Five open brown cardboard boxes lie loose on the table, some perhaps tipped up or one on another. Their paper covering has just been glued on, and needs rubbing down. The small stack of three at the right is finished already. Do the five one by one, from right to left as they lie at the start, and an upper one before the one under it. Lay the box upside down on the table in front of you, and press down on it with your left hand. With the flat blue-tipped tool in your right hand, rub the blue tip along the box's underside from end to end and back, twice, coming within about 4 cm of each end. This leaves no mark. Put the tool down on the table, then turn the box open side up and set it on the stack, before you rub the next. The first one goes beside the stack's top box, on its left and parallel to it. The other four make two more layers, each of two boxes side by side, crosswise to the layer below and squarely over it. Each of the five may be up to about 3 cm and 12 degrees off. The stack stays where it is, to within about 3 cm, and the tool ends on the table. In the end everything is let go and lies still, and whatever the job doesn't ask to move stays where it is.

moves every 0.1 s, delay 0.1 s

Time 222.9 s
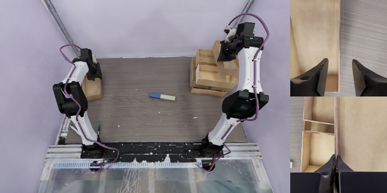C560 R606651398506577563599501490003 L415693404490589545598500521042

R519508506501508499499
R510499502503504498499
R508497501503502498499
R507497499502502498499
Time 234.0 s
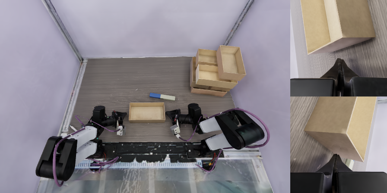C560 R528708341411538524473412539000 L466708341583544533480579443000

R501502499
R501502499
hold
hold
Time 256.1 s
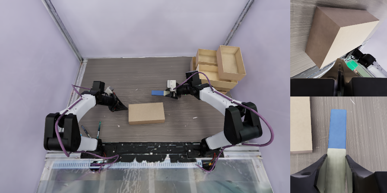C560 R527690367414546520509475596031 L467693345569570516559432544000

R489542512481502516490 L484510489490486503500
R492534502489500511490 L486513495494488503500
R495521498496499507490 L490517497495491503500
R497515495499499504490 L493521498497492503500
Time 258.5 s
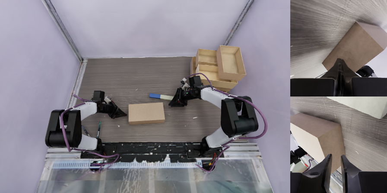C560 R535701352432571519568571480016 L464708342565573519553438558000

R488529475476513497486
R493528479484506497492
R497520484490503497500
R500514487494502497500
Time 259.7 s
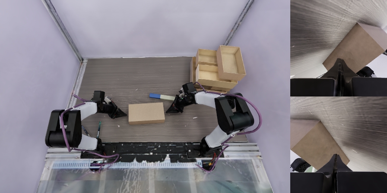C560 R531710345436576510565561455000 L464709342565574519553439558000

hold
hold
hold
hold
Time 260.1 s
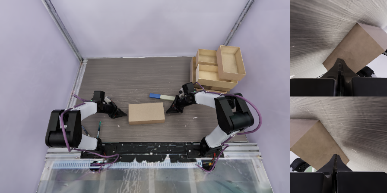C560 R531710344436576509566561455000 L464709342565574519553439558000

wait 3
R500499502
R496497504501502500500 L504500504501498500500
R491496506502504499500 L507500507501496501500
R487494506502503499500 L511499506501496501500
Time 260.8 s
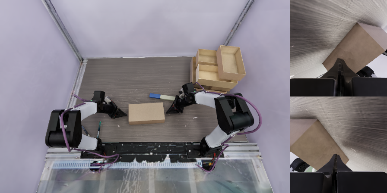C560 R530710344436577509566559454000 L465708342565574519553439558000

R484492507503503500500 L511498505501496501500
R486488505503502500500 L510497500500496501500
R487484503502502500500 L509495496499497502500
R486482502502501502500 L510492495
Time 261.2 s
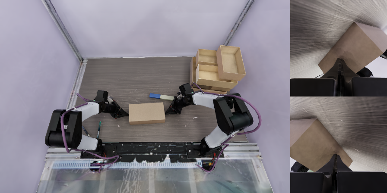C560 R528710343439579508567556451000 L468708342563575519553440560000

R483480502503499504500 L513490495500500499500
R483478500502498506500 L512487493499501496500
R483475499502496507500 L512484492498502494500
R482463497501496508500 L512472490497503493500
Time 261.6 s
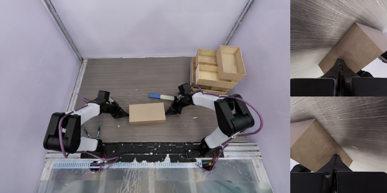C560 R528710342444582507569552449000 L468708341559578520555443561000

R482451498501496509500 L512461491497503493500
R480435502507492513500 L515443496505509490500
R478426504513488518500 L517430501513514487500
R476427508527480525500 L519428506528526482500
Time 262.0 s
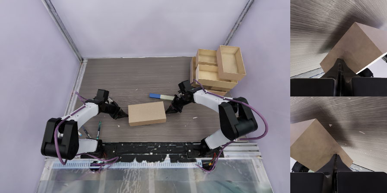C560 R528702341444583507570551451000 L468702338559579516557445561000

R473429511539473532500 L521428508540535478500
R474440510554464535500 L520443510554544476500
R474450509567457536500 L519455512566550476500
R476464501574453528500 L517464512576552482500
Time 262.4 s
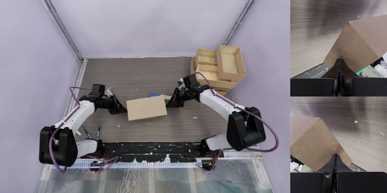C560 R527689346432570522568571484000 L469689341570568522563427526000

R478470497579451518500 L516470510582552487500
R480471500583452507500 L514476506582548497500
R482471503586454498500 L513477505583545503500
R483471502587455493500 L510478506583540510500
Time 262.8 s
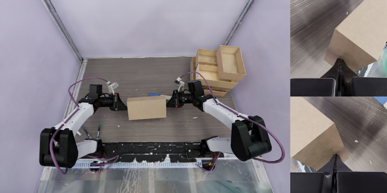C560 R526688347419550531558562552000 L470686344583549526555432451000

R484474500587456489500 L509482506583537515500
R484478499586457487500 L509484504580535518500
R484479498586458485500 L508487505579533521500
R484481498585459483500 L507488505576532524500
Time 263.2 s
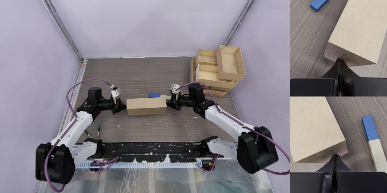C560 R526686347415543532534498594000 L470685344586542530536493407000

R485481498585459482500 L506490505574531527500
R485481498581461483500 L506494504567530529500
R485482499577462484500 L505498502561528530500
R486489499565468488500 L506501505551523526500
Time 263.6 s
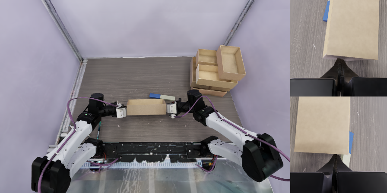C560 R525687346415543530493434575000 L470685344583544533503557418000

R485496499553472491500 L507504507543520521500
R486503496538479497500 L507510505530515512500
R486507495527484501500 L507512504522511506500
R487509491517489504500 L508513499514506500500
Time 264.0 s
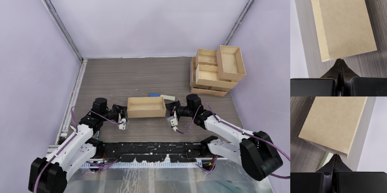C560 R526692346416545529469415541000 L470691343579550535477577441000

R488508489511493506500 L508511496510503496500
R489505489509494507500 L507509496508503495500
R489503490508495507500 L507507497508503495500
R490500492508494507500 L509501498508504494500
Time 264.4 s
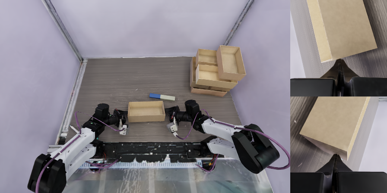C560 R525700342415545527466413536000 L470700340578552534473578444000

R490500491507493507500 L511499497508506494500
R496502490505491506500 L507498498507508494500
R500504489504490506500 L502498499506510494500
R507501489498492506500 L496493499502508492500
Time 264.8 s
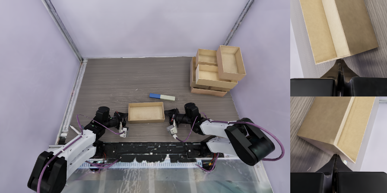C560 R525705340414544527466413535000 L470704338579550534473579445000

R513502488491496505500 L491491497497504492500
R513497493488503502500 L489491496491498491500
R510494494486507499500 L490489496486494489500
R500482493479511498500 L482483501479486486500
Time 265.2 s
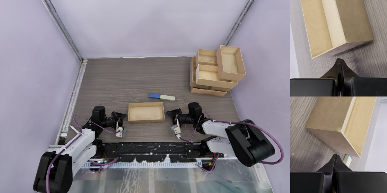C560 R529705339413543525468414540000 L466705338582548531477578441000

R493473494472517497500 L473479505472479482500
R481474489460522497500 L464475513470470481500
R475483484450527496500 L461474516469465481500
R469495478442528495514 L462475520472461482500
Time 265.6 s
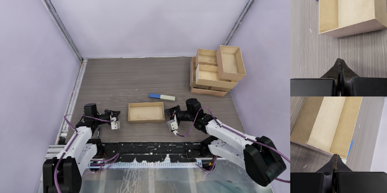C560 R523693338415547524474423558000 L456699342579545541503564424000

R465498476439527494510 L461473525475457483500
R463498479442527494521 L463476524474455485500
R461495481445525495510 L463480522472453485500
R465498487457521497519 L464479522473454486500
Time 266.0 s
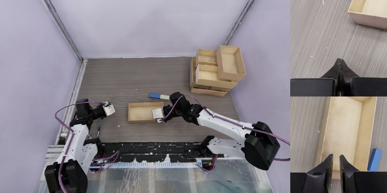C560 R510690331421560510486467593018 L446692349567547557541542419000

R469504490467516498511 L464479521475454486500
R481511493480510498518 L464478522476455487500
R487511495489505499511 L464477521477455487500
R491503500496503501508 L468478520480460489500
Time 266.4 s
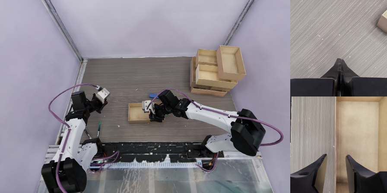C560 R502693328425566501499498600038 L438686355548556568574517434000

R492497503499502503500 L471478519483464490500
R493494504501501503500 L478483515489474494500
R493494505502501504500 L484487513493482496500
R492494505502500504500 L489491508497489498500
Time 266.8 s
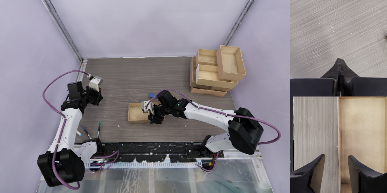C560 R502695327426567499501502600042 L432680361533564569590501457000

R493494505502500504500 L492492506499493500500
R493494505502500503500 L493492506501495500500
R494495504502500503500 L493491507502496501500
R496497503 L494490508503496501500
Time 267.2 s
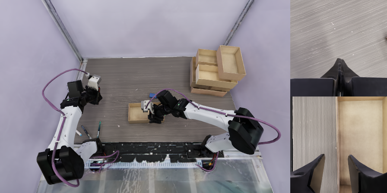C560 R501694328424565500501501600042 L431681360531567568592497461000

R497497502 L494490508503496501500
R498499500 L494490508503497501500
L496493506503498501500
L497497504
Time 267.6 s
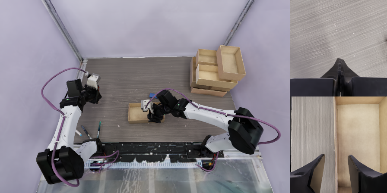C560 R500693329423564502502500600042 L430679362529566569593498463000

L498499502
L498499502
hold
hold
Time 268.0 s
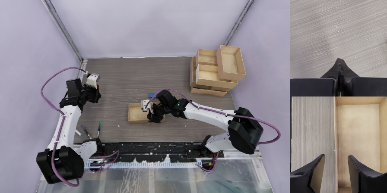C560 R500693329423564501502500600042 L430678363528566570593499464000

hold
hold
L501502499
L501502498
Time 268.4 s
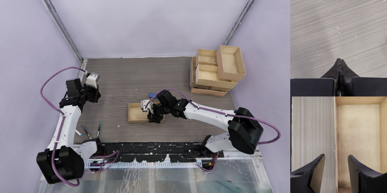C560 R500693329423564501501500600042 L429678363528565571593500464000

L501502498
L501502498
R497505502501500501500 L501502498
R493509504502500503500 L501502498
R489522503502499503500 L501502498
R488534501502499502500 L501502498
R492543496500498500500 L501502498
R496544495499498499500 L501502498
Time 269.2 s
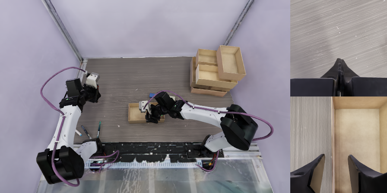C560 R496699329422563501500499600042 L429678363528565571593500464000

R499529497500499500492
R500515499501500500492
R502505498501500500492
R504503498
